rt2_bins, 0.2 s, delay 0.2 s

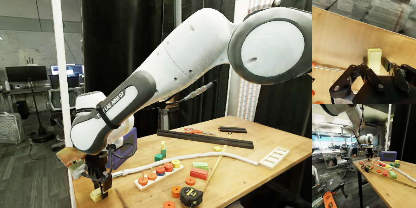R 648 270 15, -1 0 -100, 100 4 -1, 43. Camera 129 478 448, 72 -66 -24, -68 -73 -3

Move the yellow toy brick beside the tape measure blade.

0 128 128 128 128 128 128 135
